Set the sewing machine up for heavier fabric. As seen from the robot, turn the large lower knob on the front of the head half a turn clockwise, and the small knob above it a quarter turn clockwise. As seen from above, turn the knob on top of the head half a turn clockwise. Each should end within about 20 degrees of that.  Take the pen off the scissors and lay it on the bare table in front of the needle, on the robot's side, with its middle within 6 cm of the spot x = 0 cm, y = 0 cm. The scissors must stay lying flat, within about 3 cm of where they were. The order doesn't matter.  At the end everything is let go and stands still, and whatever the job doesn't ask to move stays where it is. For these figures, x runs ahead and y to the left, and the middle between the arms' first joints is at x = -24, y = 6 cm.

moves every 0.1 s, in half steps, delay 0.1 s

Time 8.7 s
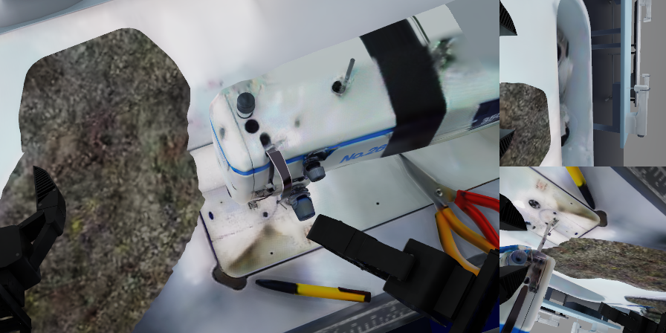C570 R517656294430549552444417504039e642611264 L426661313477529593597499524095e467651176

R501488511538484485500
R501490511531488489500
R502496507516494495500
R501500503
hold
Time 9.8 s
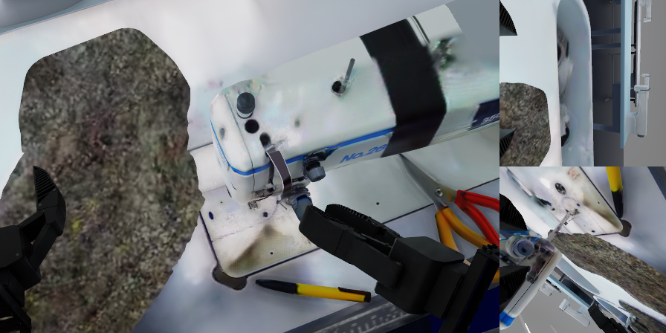C570 R515654298429541557438426476039e641612265 L426661313477529593597499524095e467651176

R486506510
R489506509
R494504505500500500481
R497502501500500500481
R500500500500500500485
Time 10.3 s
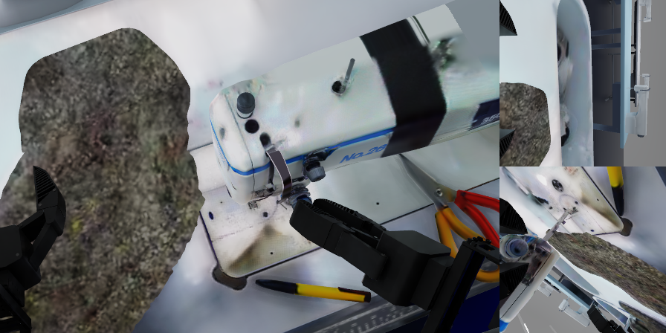C570 R513656300429541557438426476028e639614265 L426661313477529593597499524095e467651176

R500500500500500500494
R500500500500500500495
R500500500500500500495
R500500500500500500495
R500500500501502504505
R500500500499502510500
R500500500494502519500
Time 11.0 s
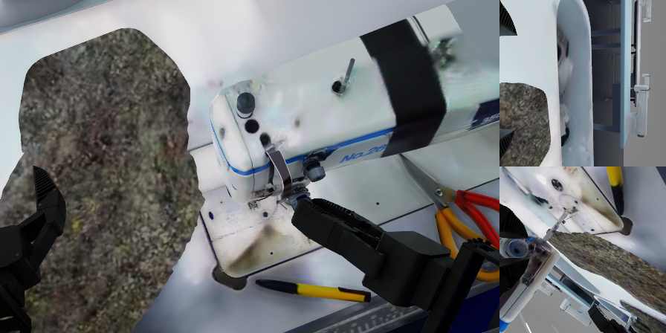C570 R513656300428540557439424477022e639615265 L426661313477529593597499524095e467651176

R500500500492504525500
R500500500492506531500
R500500500491506537500
R500502500490506539500
R500502500488508538500
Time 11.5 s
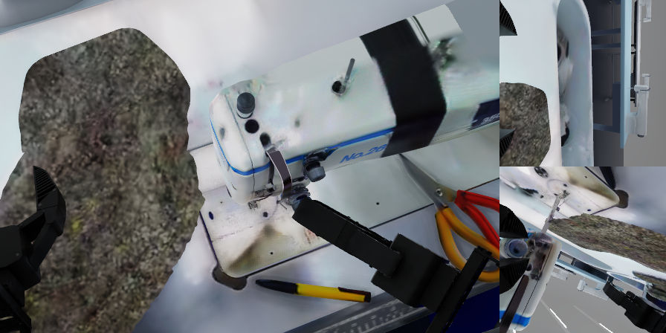C570 R513656300422524557461409485022e639617261 L426661313477529593597499524095e467651176

R500502500489508536500
R502500501489508536500
R502502501487508536500
R502502501487508536500
R503502499487508536500
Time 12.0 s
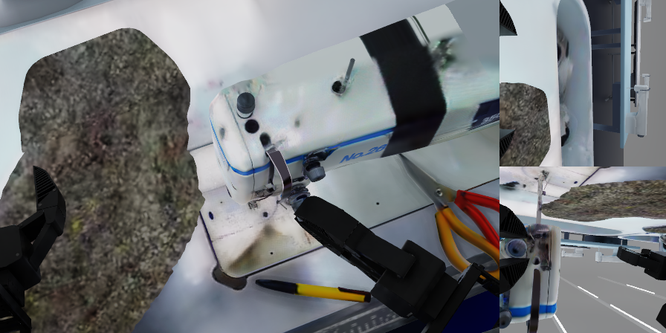C570 R513656300421503561495400498022e637623255 L426661313477529593597499524095e467651176

R503502499487508536500
R502502501485508535500
R502502501485508535500
R503502499485506535500
R503502499485506535500
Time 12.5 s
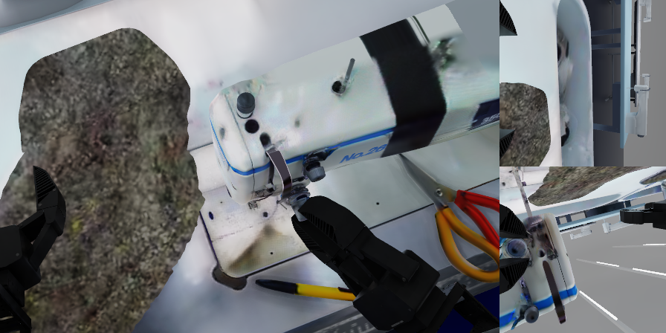C570 R513655300427486567528405512022e633629250 L426661313477529593597499524095e467651176

R502502501485508533500
R503504499483508533500
R501504498483506534500
R501504498483506534500
R500504500485506529500
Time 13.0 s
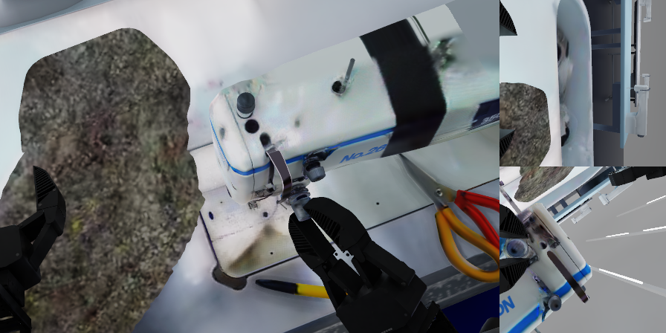C570 R513655300437475574558422523022e628634245 L426661313477529593597499524095e467651176

R500504500486504525500
R501504498491502514525
R501504498499502504525
R501502498500502500520
R501502498500500500509
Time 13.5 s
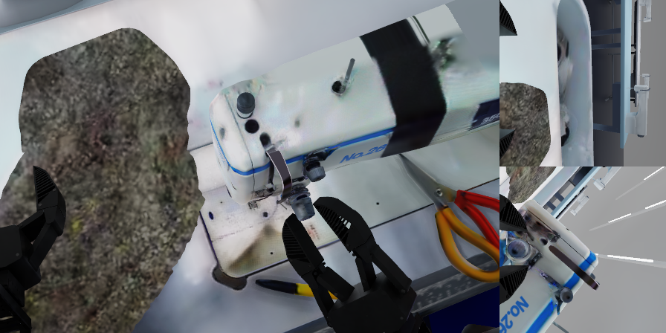C570 R513656300443472577569433527041e625637243 L426661313477529593597499524095e467651176

hold
hold
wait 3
R501500498507498483500
R501500498516496469500
R502498501518494468500
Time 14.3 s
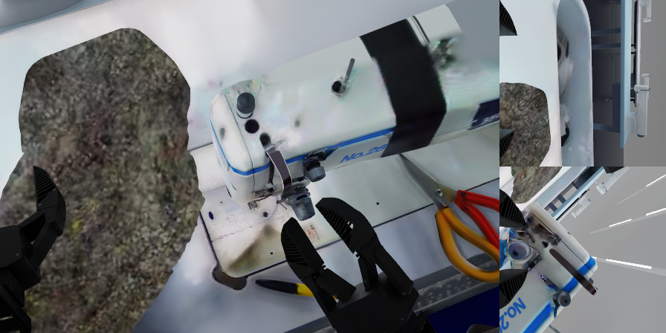C570 R513656300440474576563427525046e626636244 L426661313477529593597499524095e467651176

R502498501517494467500
R502498501517496467500
R500496500517494467500
R498498499515494465500
R500496500515494467500
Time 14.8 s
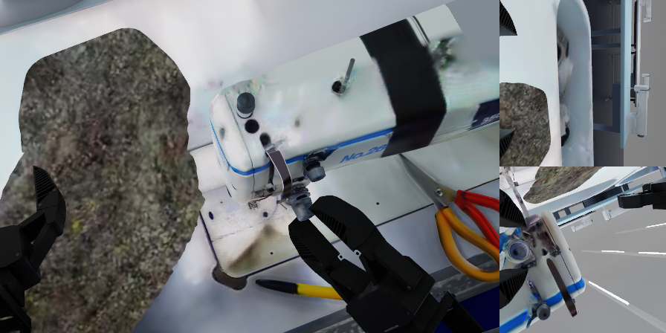C570 R513656300429483568535407514046e632630247 L426661313477529593597499524095e467651176

R501496498515494467500
R500498500515494465500
R499496502515494467500
R499494502513492466500
R499496502513492466500
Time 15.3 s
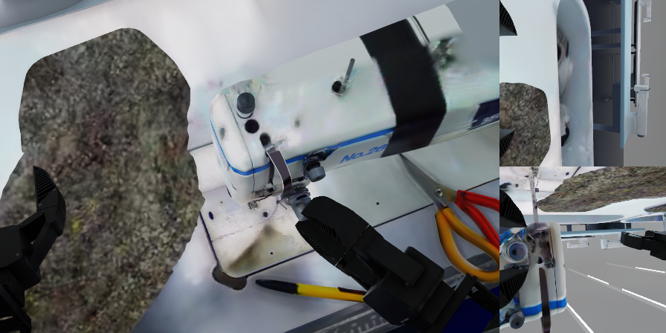C570 R513656300422499563503400501046e636625252 L426661313477529593597499524095e467651176

R499494502515494467500
R500496500513494466500
R500496500511494466500
R499496502511494466500
R497496501511494466500
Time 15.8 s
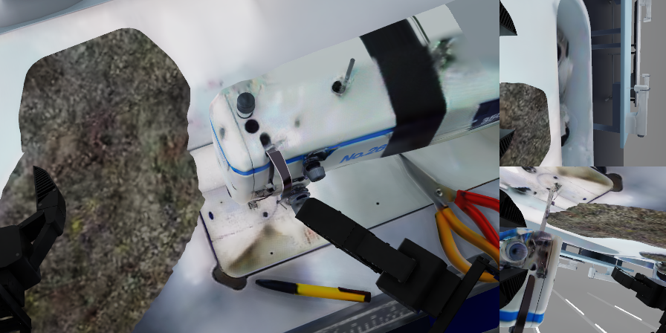C570 R513656299421518559470405489046e639619257 L426661313477529593597499524095e467651176

R497494501513492464500
R499492504513492464500
R499492504511494466500
R497490503511494466500
R497490503508496482470
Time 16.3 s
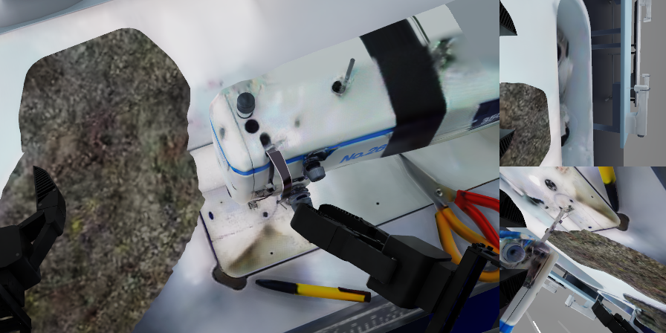C570 R513657299428539557441422478046e640615262 L426661313477529593597499524095e467651176

R496488505505500497470
R499496502500500500477
R499498502500500500491
R500500500500500500495
R500500500500500500495
